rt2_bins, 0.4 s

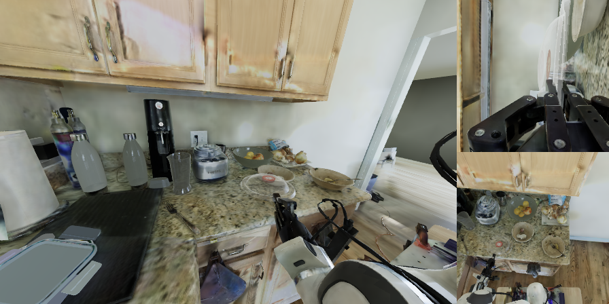R 357 347 109, 93 -34 15, 13 -6 -99, 9. Camera 83 654 392, 87 -38 -31, -38 -92 4

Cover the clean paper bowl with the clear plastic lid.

0 158 102 126 128 130 110 254
